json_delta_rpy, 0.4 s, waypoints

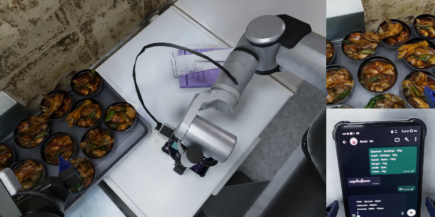R 241 12 15, 11 2 -99, 17 -99 0, 90. L 442 313 260, 79 -21 -57, -27 -96 -2, 103. Camera 208 161 788, 24 -25 -94, -73 -69 0

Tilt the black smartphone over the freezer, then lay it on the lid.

{"right": {"position": {"x": 8.9, "y": -0.6, "z": 36.7}, "rotation": {"roll": -0.1, "pitch": 0.3, "yaw": 0.1}, "grip": 1.00}}
